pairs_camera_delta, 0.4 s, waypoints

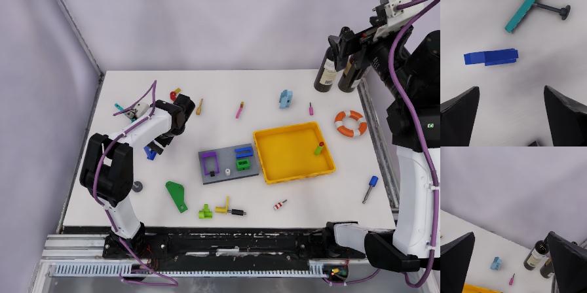R 270 -238 589, -33 -86 40, 91 -40 -10, 84. L -216 -25 1010, -59 8 80, 42 -82 40, 69. Camera 970, -3 -49 -87

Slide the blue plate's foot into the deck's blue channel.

R: position x=+0 y=+0 z=+0 | L: position x=-18 y=+16 z=+13 rotation rx=-1.8 ry=-4.3 rz=-4.5 grip=-1
